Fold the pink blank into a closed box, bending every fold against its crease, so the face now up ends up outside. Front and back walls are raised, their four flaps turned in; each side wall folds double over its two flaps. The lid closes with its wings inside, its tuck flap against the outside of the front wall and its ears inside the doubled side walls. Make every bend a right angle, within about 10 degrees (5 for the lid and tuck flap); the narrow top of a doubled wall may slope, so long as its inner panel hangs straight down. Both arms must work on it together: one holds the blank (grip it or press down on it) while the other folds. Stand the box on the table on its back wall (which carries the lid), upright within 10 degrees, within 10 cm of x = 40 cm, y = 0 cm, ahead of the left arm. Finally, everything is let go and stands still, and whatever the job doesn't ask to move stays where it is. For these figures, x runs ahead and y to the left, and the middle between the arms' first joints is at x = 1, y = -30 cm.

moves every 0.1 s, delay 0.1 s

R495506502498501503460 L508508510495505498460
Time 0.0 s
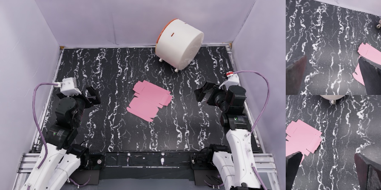C559 R570688373482538591594533505091 L436677369499518598597478505092

R491512505495501506460 L517516520490511496460
R492512505495501506460 L517515519491510496460
R491513507495503508463 L523512523491514493463
R491512509495505509468 L529501524494517490468
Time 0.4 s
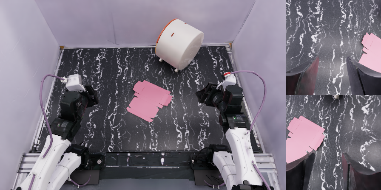C559 R567693374479543588593537504033 L439689374505536593598479503035

R492506508498504508483 L524489521499514490482
R492505510498504508500 L526490526498514490500
R492507511498505509500 L530494528497516490500
R493505510499504507500 L524486524501513491500
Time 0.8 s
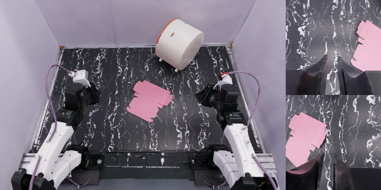C559 R564697375477547585590544500017 L445695379519547586596472494017

R491508510498504508500 L525490528499514490500
R491507512498505509500 L527492529497516489500
R493504511499505508500 L523487527499513491500
R491507511498505509500 L525492529497514491500
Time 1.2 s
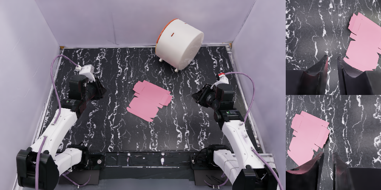C559 R561702376475551582586550495017 L451700386532555577593464487017

R490507511498505510500 L527495528497516490500
R492504511499504508500 L522491525499513491500
R491507511498504508500 L523497527496514491500
R490507512498505509500 L525499527495516491500
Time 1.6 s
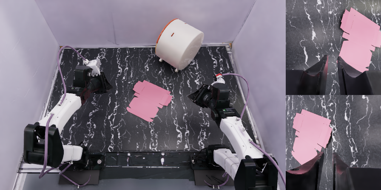C559 R558705377474553580583555490017 L456704391542559569589457482017

R491504510499504508500 L522492526498514493500
R490507510498504509500 L522501525495516493500
R489507511498505509500 L523505521492517492500
R491504511499504508500 L520500519494514493500
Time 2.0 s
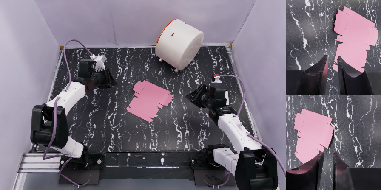C559 R556709379472556578578560485017 L463707398553561558584451476017

R489507511498504509500 L521505520492515492500
R489507512497504510500 L523508517490517492500
R491504510499503508500 L520502516493514493500
R488507510498503509500 L522507517490516492500
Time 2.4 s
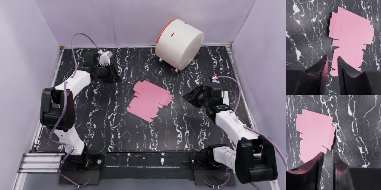C559 R553714381470558575573565479017 L468712406562564545578444472017

R486506510498503510500 L524510513488517491500
R488503510499502509500 L521502513491515492500
R488505509498502509500 L521506511490515492500
R489503509499502509500 L521506503489515492500
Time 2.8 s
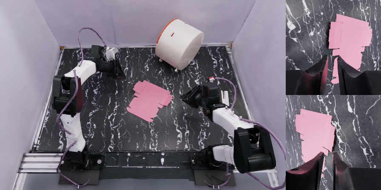C559 R550718382468561573568568473017 L473717414569565532572437470017

R488504509498502509500 L523502508490516491500
R490502507499502507500 L519501502492513493500
R490500506500501506500 L516501496491512493500
R491498507501501506500 L515497494492510494500
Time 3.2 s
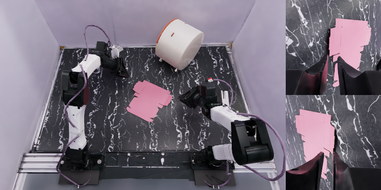C559 R548721384466562571563571469017 L477722418574564518566432469017

R492499507501501506500 L515494499493510493500
R493500506500501505500 L514496498494509494500
R493499505500501505500 L513497495493508494500
R493498505501500504500 L512497494493508494500
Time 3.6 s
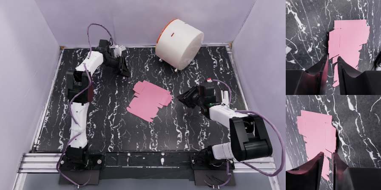C559 R547722385465562570561572467017 L479723421576564511563429468017

R493499505501500504500 L512496495494507494500
R493499505501500504500 L512495497494507493500
R493497505501500504500 L511495493495506494500
R494496504501500503500 L510492492496506494500
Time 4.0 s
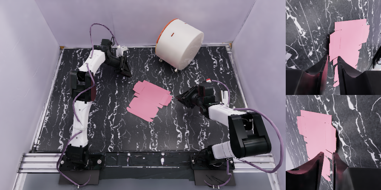C559 R546723385464562570559573466017 L480725423577563507561428468017

R495495504502500503500 L508491490496505495500
R496494504502500502500 L508489492498504495500
R496495504502500502500 L508490493498503495500
R497495503 L507491493498503495500
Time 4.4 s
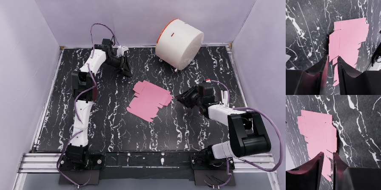C559 R545723385463562570558574465017 L481725422578562504560427469017

R497495503 L507492493498503495500
R498496503 L505493496499502497500
R499497502 L502496499
R499498502 L501498501
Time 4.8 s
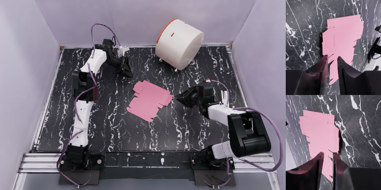C559 R545722386463561570557575466017 L483723420580559501557424469017

hold
L499501501
L499501502
hold
L499501501
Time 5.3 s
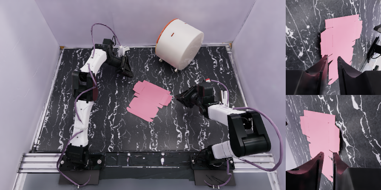C559 R544722386462561570557575466017 L483722420581559501556424469017

hold
L499502500
L499502500
L499502500
R496508500 L500508497
R492516500 L501513494
R492516500 L501513494
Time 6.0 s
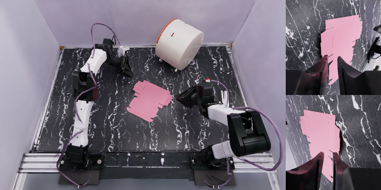C559 R543723386462560570557575467017 L483724420581559501556423469017

R494518498 L503507496
R498517497 L504497501506500499500
R499519496500503499500 L505495501506500499500
R500519495500503499500 L504491501506499499500
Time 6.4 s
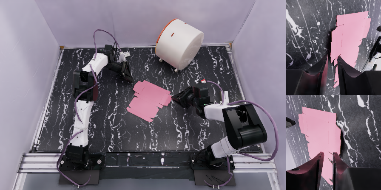C559 R539727386460560569557576468017 L483733416580560497557423473017

R502514496500503499500 L504487502507499499500
R504509496500503499500 L504485502507499499500
R505506497 L504483503507499499500
R505506496 L505483503507500499500
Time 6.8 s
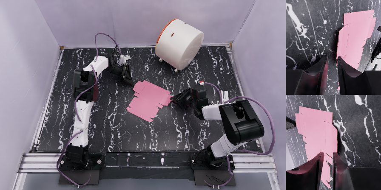C559 R539729387460559570557576468017 L483736415580560498557422473017

R505507495 L505484502507500499500
R505507494 L504484502506500499500
R505507494 L503484502505499500500
R504505496 L503484503505499500500
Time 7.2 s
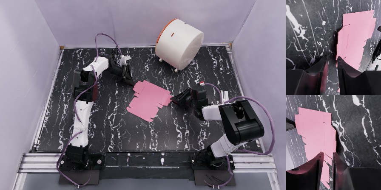C559 R539731386461560570557575467017 L484736415581559499556423471017

R502501499 L503484503505500500500
L503484502505500500500
L503483502505500500500
L501484503504500500500
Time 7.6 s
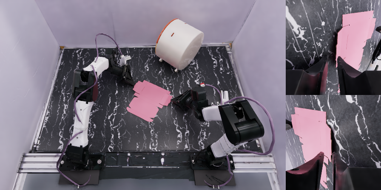C559 R540731385462561570557575466017 L484736415581559499556423471017

L500485504504499500500
L499491504
L499498503
L498503500
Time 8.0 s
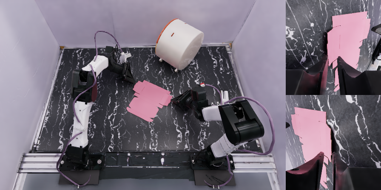C559 R540731385462561570557575466017 L485730416581558502555424467017

L498506499
L498506498
L498505499
L499504499
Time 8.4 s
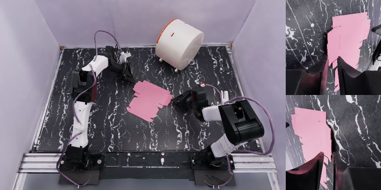C559 R540731385462561570557575466017 L485731416581559502556424468017

L499503500
L499503500
L499503500
L500503499
R498503501 L501508499
R497507502 L503514498
R496510504 L504516497
R494514503 L506517496
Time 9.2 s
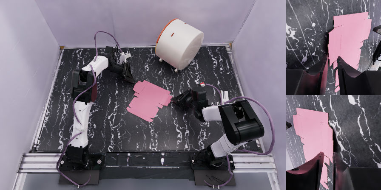C559 R540731386462559571557576468017 L485732416581559502556424468017

R492515503 L509514496
R491511504 L512510496
R494507505 L510506497
R494504508 L510503498
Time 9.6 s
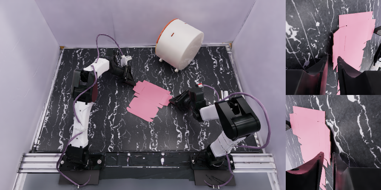C559 R537734386461560570557575467017 L487736414581559501557423470017

R493503509 L509501498
R493502510 L509501497
R491502510 L510501495
R492502511 L512501494
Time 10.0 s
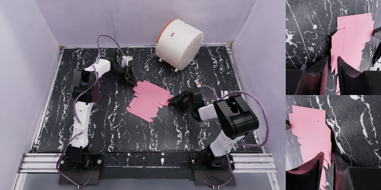C559 R536734386461560570557575467017 L488736414581558502556423470017

R493502510 L510501495
R495502508 L507501497
R498502507 L504501498
R498502507 L502501498
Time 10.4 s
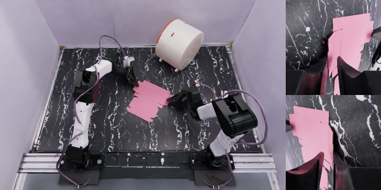C559 R535734387461560570557575467017 L490736413581558501556423470017

R498502506 L502501498
R498502506 L502501498
R498502505 L502501499
R499502503 L502501499
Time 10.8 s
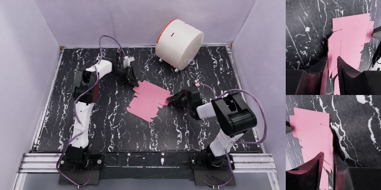C559 R534734389462560570557575467017 L490736413581558502556423469017

hold
hold
hold
hold
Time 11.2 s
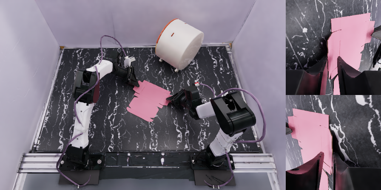C559 R534735389462560570557575466017 L491736412581559502556423469017

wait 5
R500499500500500500495 L499500500500499501495
R500499500500500500495 L499499500500499501495
R500499500500500500495 L499498500500499500495
R500499500500500500495 L500497500500500499495
R500499500500500500495 L500497500500500499495
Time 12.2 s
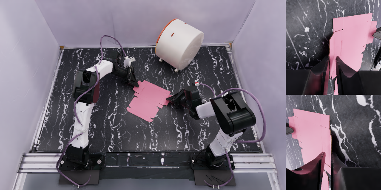C559 R534735389462560570557575466009 L490737412580560502558425469009

R500499500500500500495 L501496500499500499495
R500500500500500500495 L502494500499500498495
L502494500
L502494499
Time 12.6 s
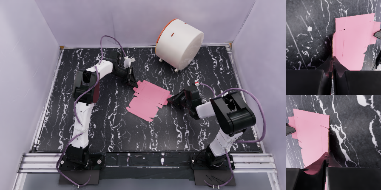C559 R534734389462560570557575466001 L490737412579561503559425469001

L502494500
L502494500
R500500499500500500508 L502494499499500497508
L502494500
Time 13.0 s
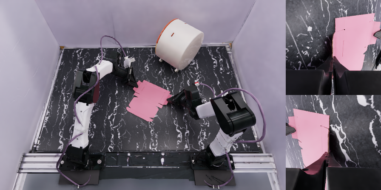C559 R534734389462560570557575467001 L490737412579561503559425469001

L502494500
L501495500
L501496501
L500497501
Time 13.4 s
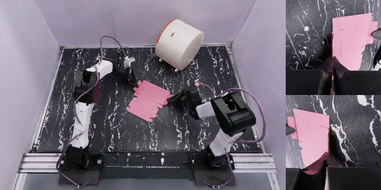C559 R534734389462560570557575467001 L490736412580559502557424470001

L499498501
L499498502
L499499502
L500499501
